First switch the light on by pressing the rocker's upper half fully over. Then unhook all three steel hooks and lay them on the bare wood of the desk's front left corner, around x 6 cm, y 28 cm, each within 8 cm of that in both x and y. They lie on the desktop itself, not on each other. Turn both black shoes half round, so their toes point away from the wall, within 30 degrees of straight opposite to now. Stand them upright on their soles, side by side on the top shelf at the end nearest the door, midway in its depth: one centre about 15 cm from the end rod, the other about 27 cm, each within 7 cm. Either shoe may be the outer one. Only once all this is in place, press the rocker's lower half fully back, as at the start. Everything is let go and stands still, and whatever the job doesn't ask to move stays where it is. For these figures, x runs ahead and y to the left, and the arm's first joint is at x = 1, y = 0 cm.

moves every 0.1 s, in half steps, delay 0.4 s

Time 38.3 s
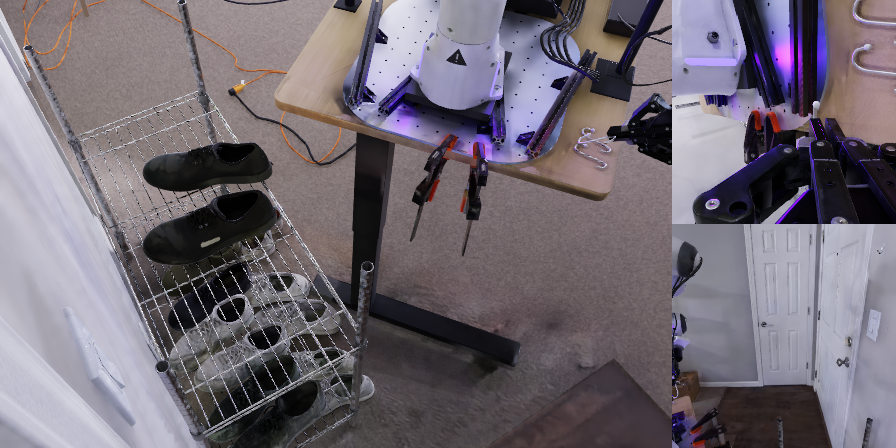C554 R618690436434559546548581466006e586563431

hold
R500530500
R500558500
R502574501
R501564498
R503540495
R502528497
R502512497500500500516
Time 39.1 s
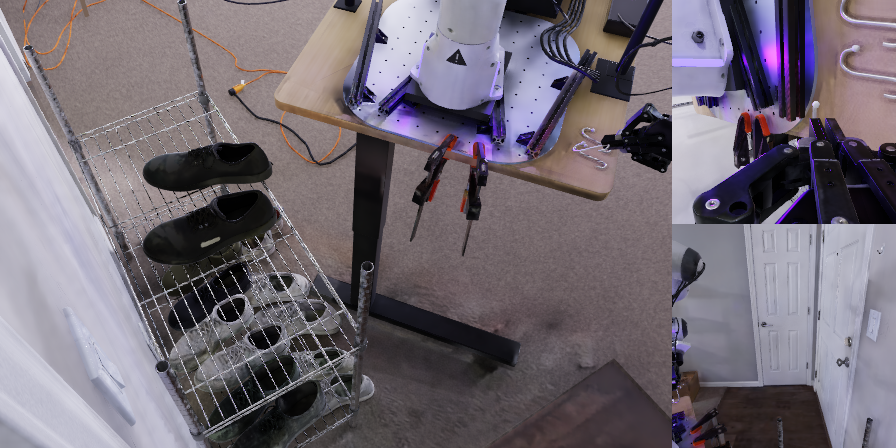C554 R618698437433559546548581466006e587567428

R502504497500500500516
R505500496500500500516
R506496494500500500507
R516480486
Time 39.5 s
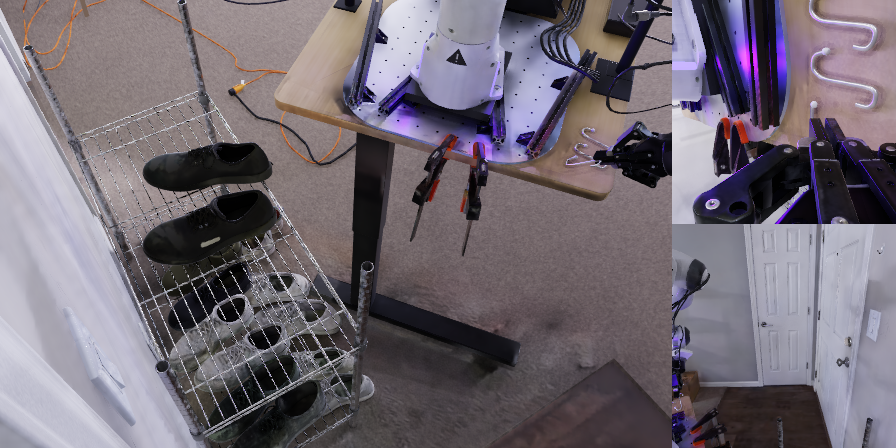C554 R618706437433558546548581467006e589573424

R523464481
R501432482500500500514
R471412490500500500514
R449404495501502498526
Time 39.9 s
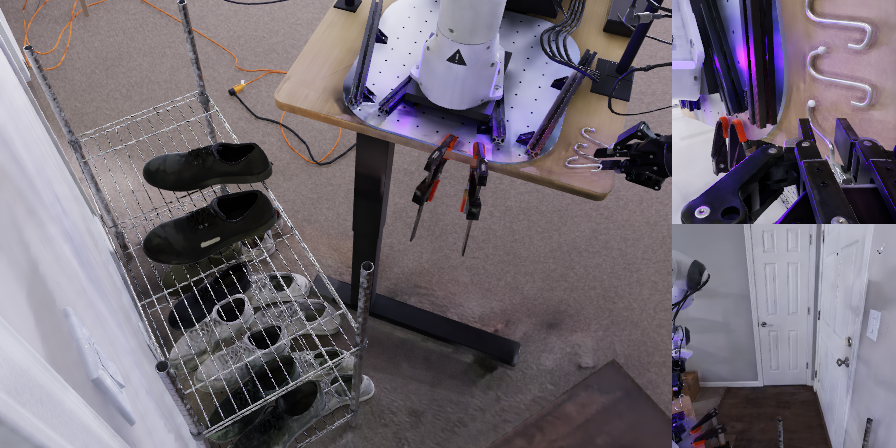C554 R619706435433559546548581466022e589572424

R448406497501502498517
R450408498501500498528
R452406499501500498521
R447406498501500498526
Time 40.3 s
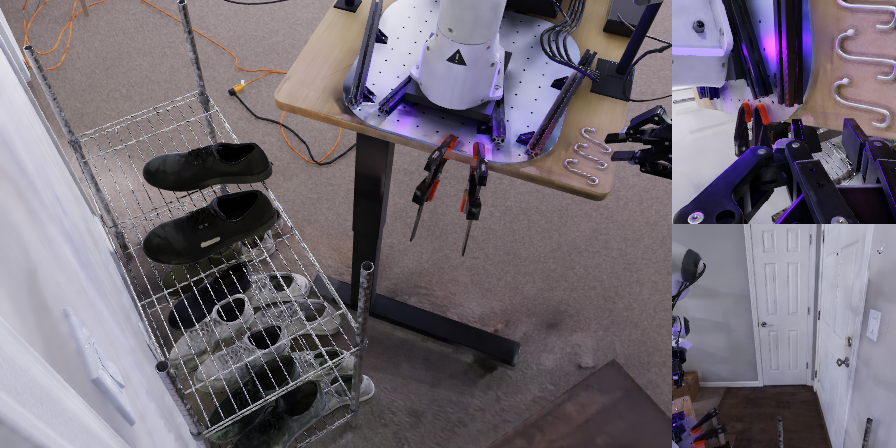C554 R617692432433558546548581466034e586565430

R448406497501502498517
R457422497500502500523
R465434500500500500516
R482470503501500498507
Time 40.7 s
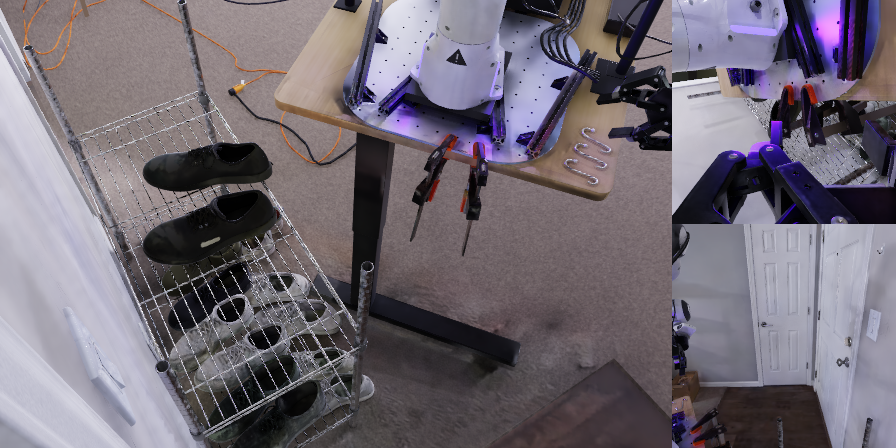C554 R607672431433559546548581466063e578551445

R495492504
R502504501
hold
hold
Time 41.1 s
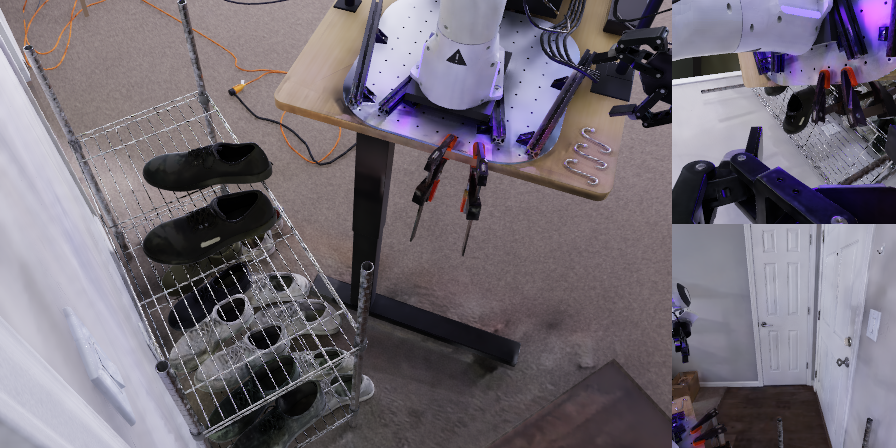C554 R598657429433559546548581466088e575543460

hold
hold
hold
R502506497501504498500e498502492
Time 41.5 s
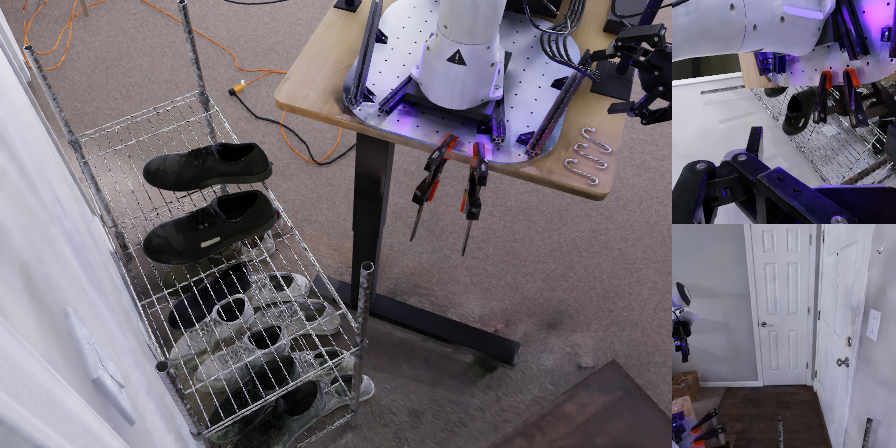C554 R598656430434559546548581466087e574543462

R503520483500520493500e492506474
R503538460499540486500e482512449
R498556433500560481500e468520426
R491570408498578480500e453530413
R471582382494596480500e434538408
R437590354492610483500e410546413
R388604338491620488500e390558419
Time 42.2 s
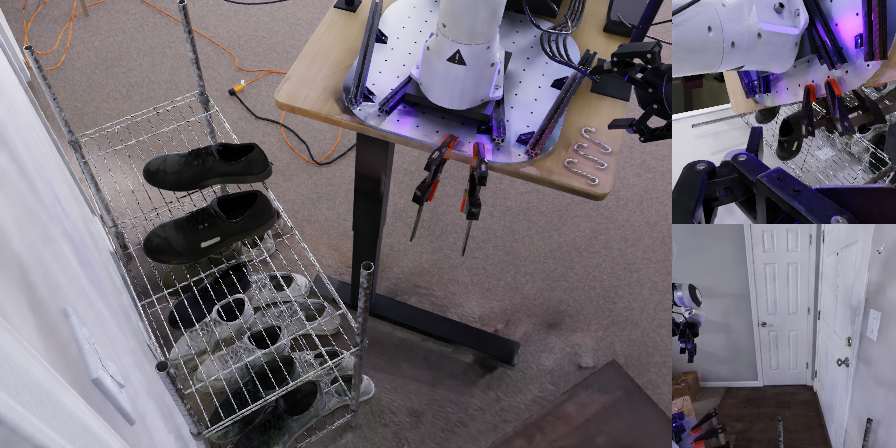C554 R599662424450564558545577455087e570545455

R334620338493630496500e371570431
R269636357494636506500e357578455
R207646401499638513500e347584482
R323584460500576507500e416550496
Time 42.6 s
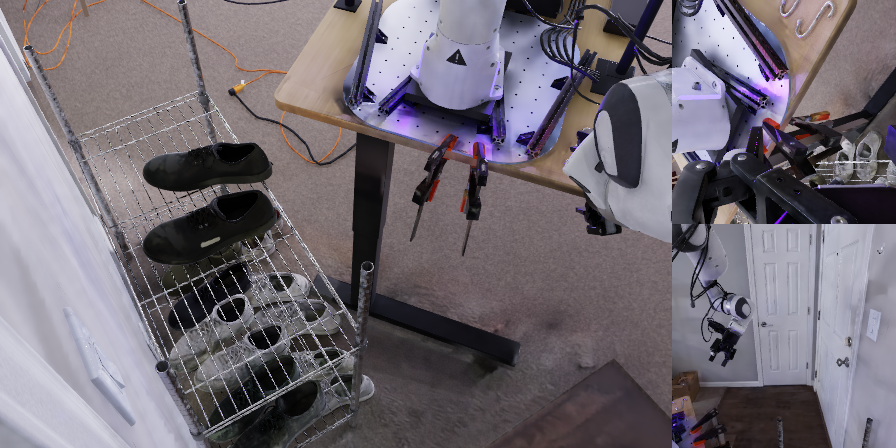C554 R588680396512571570507569428087e554554438

R302592501503576511500e418554508
R225622536517614527500e404564526
R261602558505578515500e408560528
R282606620508570507500e399570546
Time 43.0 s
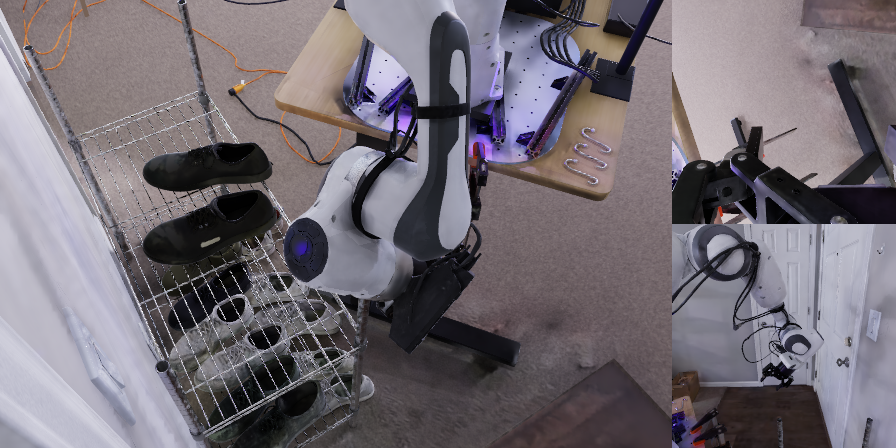C554 R537709372561574529441566454087e524570430

R262606636527598528500e430562546
R317582632515564521500e446548539
R348584684511558509500e429560567
R334576696525578520500e449556558
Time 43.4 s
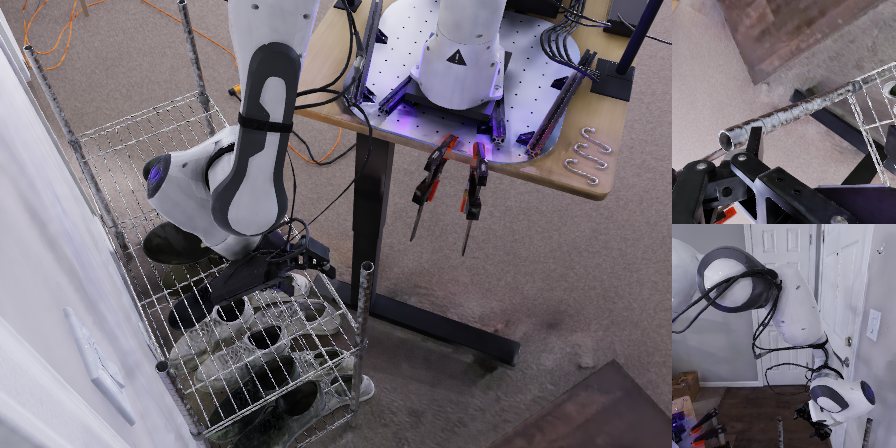C554 R488731384560580494420560506087e503583437

R388560661517548515500e464542539
R427556666511540509500e461544556
R418538658521550515500e478534540
R433542684521544512500e477538545
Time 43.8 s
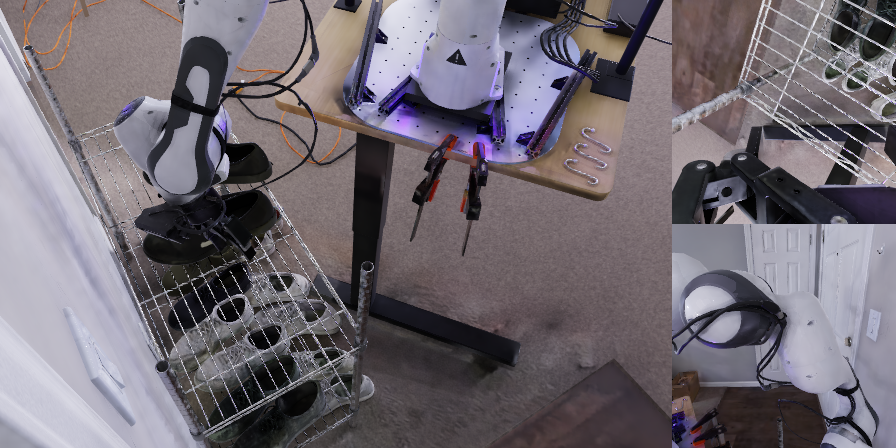C554 R447749417537590479432542560087e491594448

R471530613507524504500e481528540
R481504524504506505500e497506505
R495494485
R501496494
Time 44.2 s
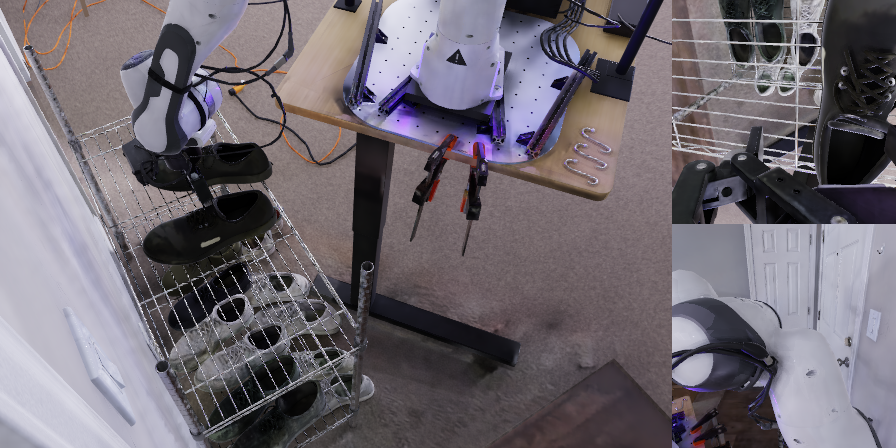C554 R428761457521596481457526586087e484602457

R499496509
R496494507
R499496497
R500500496
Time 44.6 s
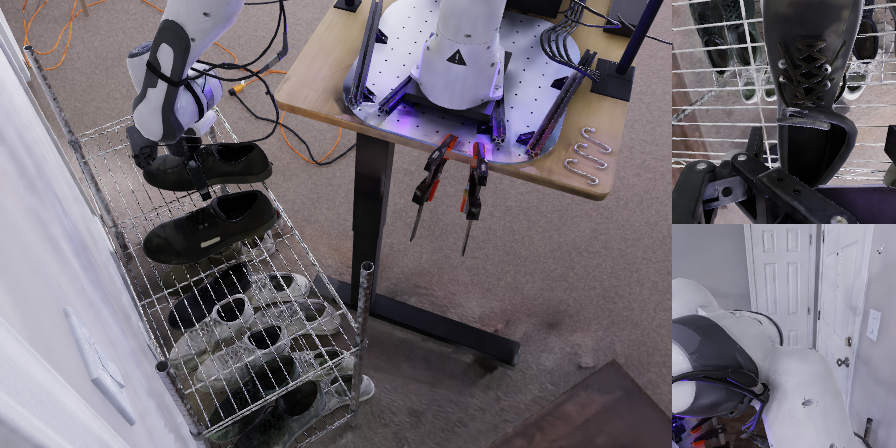C554 R426764465518597482462523590087e482606462

hold
hold
hold
hold
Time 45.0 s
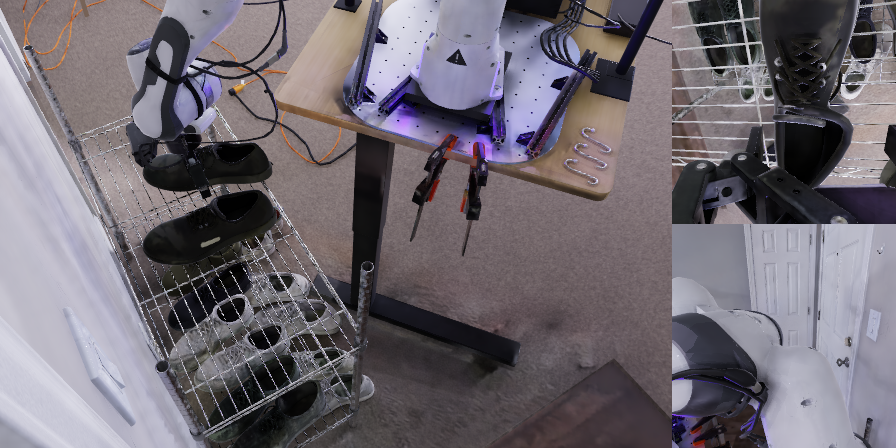C554 R425763466518597482462524590087e482605462

hold
R499528490
R497554482
R497574477
R498572480500502500500
R500562484
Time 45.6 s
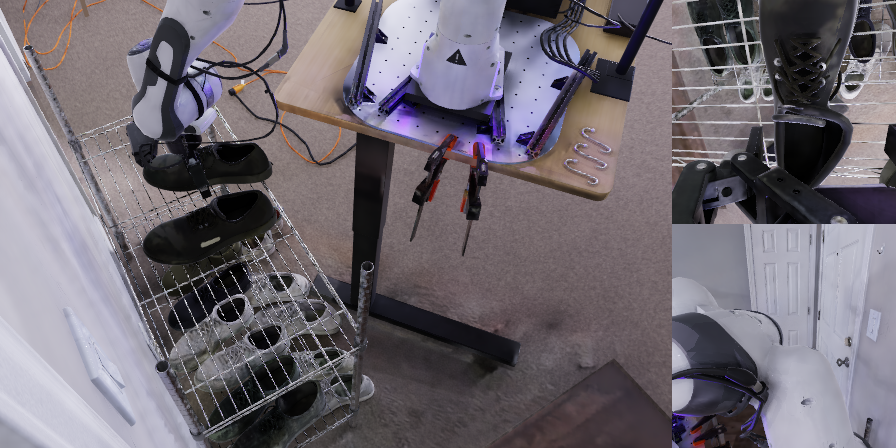C554 R425763465518597482462523590087e482607462

R504562486
R505554489
R502542489
R497518493
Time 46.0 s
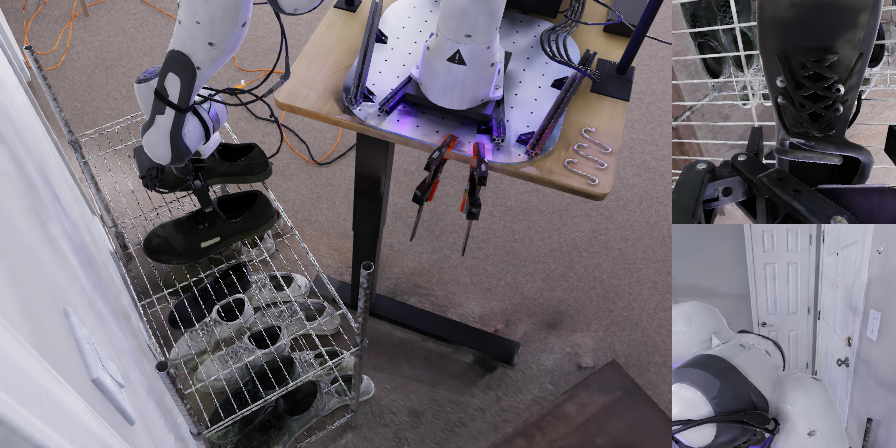C554 R426777462518597483463523590087e481618461

R496506495
R497502498497502501460
R498502499497500501460
R498502499499500502460
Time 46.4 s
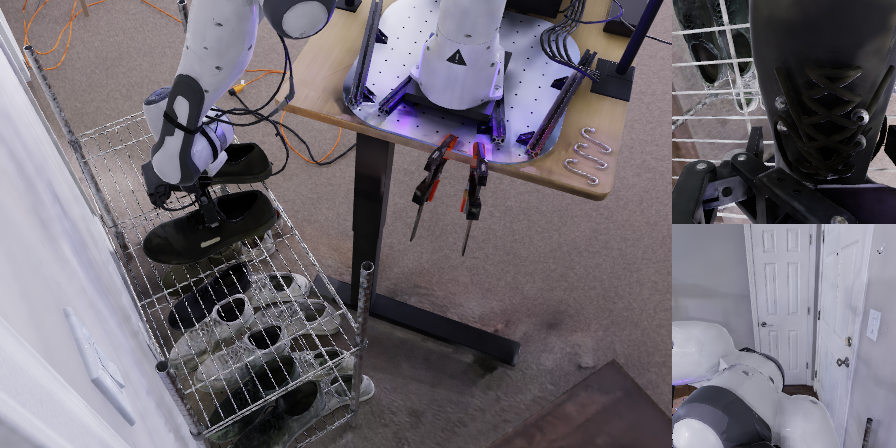C554 R428788460518597483463523590087e481628461

R498500499500500500460
R497478498500500500460
R497458498500500500460
R498438499500500500460
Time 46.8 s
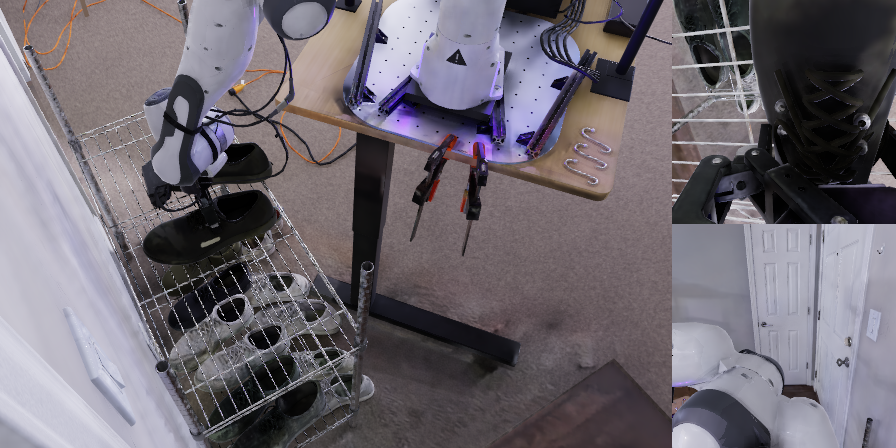C554 R428788459518597482463524590074e481628461

R502434501
R504462500
R503488499
R502504501
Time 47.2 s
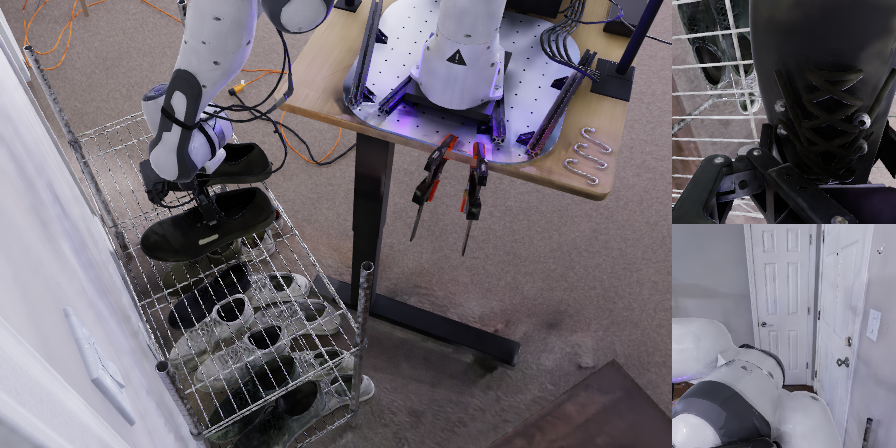C554 R427783459517597482463523590074e481624461

hold
R496496500
hold
hold
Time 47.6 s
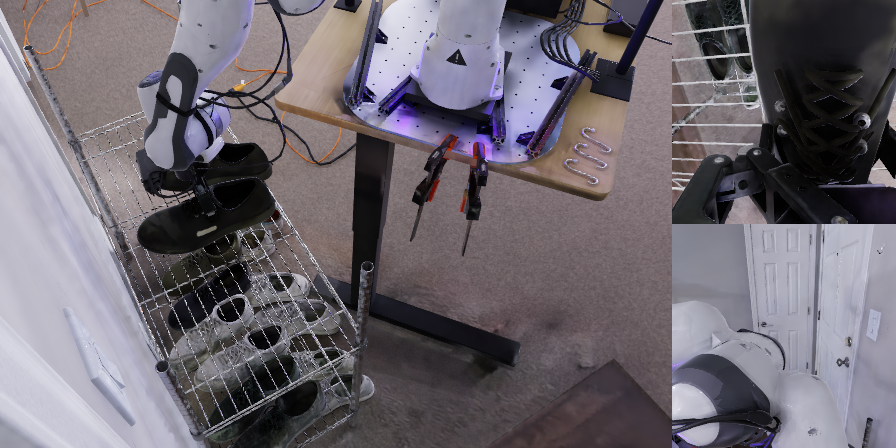C554 R428777459518597482463524590074e481617460

hold
hold
hold
R501500498500496500490e501500498
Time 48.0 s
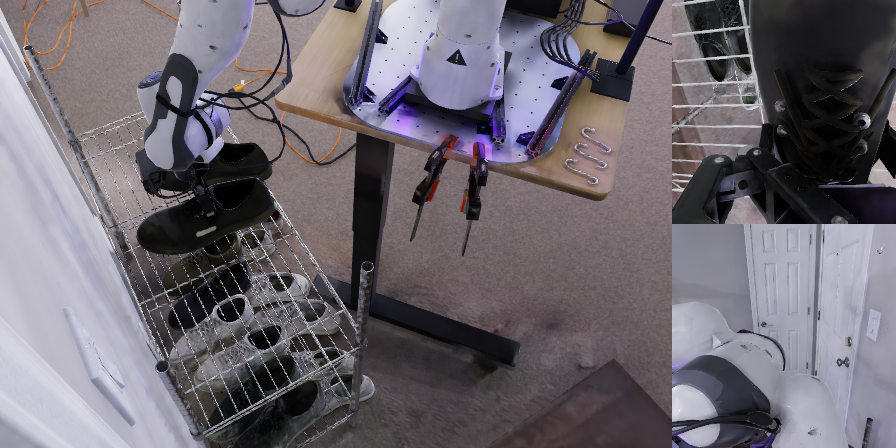C554 R427777459517597482463524590074e481617460

R502502492502488501490e501500494
R505502484503474502490e505500489
R507502476505460503490e506500483
R509504473505450503490e506500478
R512504470505440503490e508500475
R510504464504430505490e509500473
R512504458506422506490e512500470
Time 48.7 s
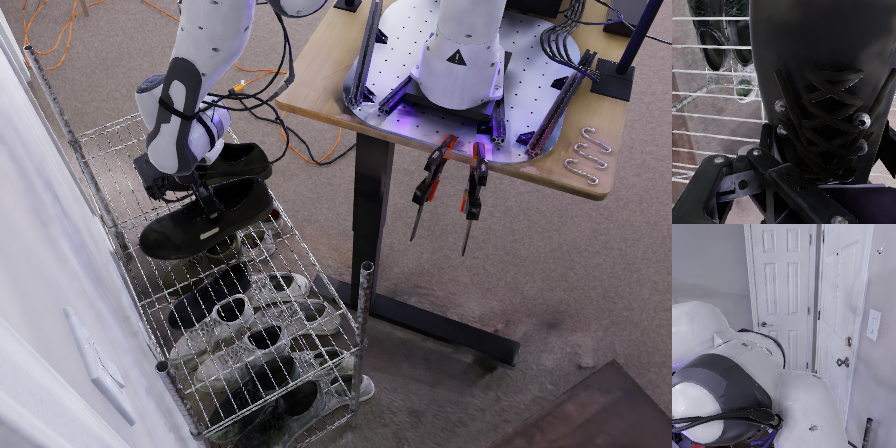C554 R428777457519597485450522584074e481617458

R513504452507416504490e514500466
R513502445505410503490e516500465
R512500437503406502490e516500465
R514502434503404502490e518500467
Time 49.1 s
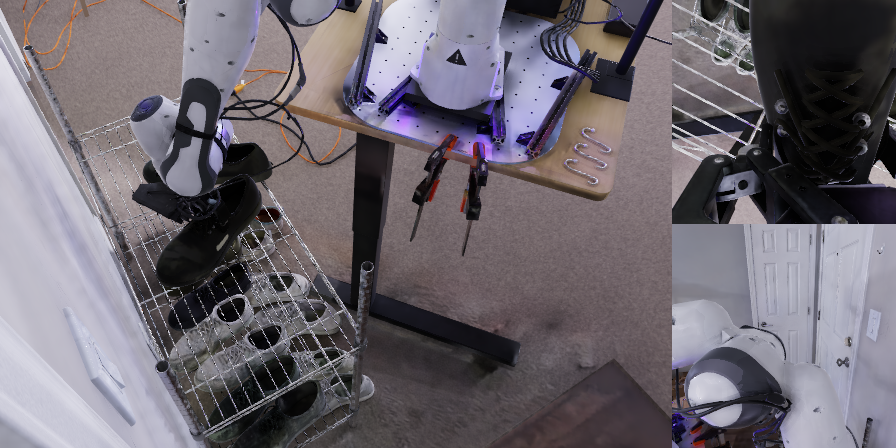C554 R431777450520598498415518550074e484617453

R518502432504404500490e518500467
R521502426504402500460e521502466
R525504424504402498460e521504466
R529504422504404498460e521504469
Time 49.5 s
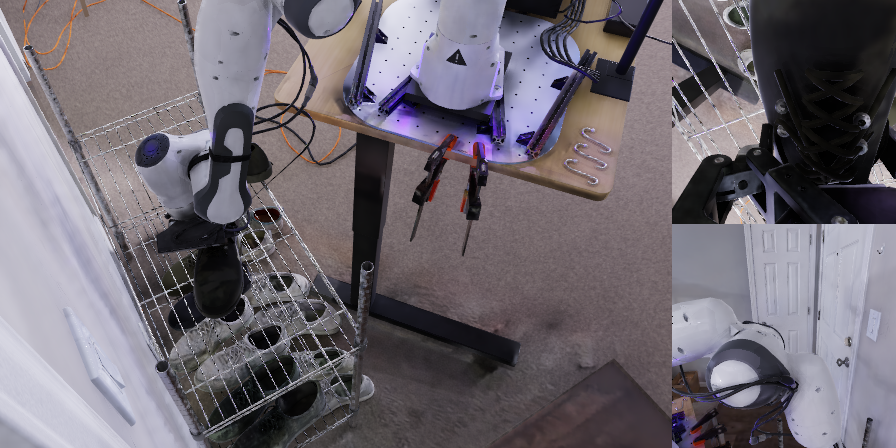C554 R433778437514598513403516483071e487617445

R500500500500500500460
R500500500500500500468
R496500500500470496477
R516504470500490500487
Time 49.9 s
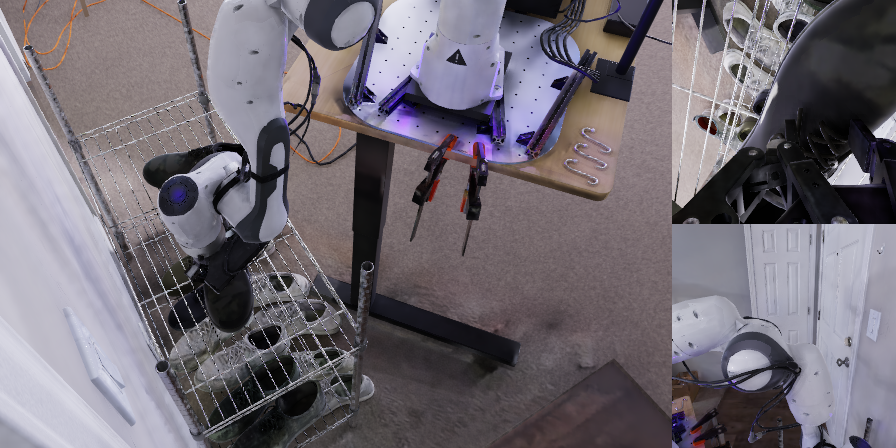C554 R439778420501598522441519421037e491617438

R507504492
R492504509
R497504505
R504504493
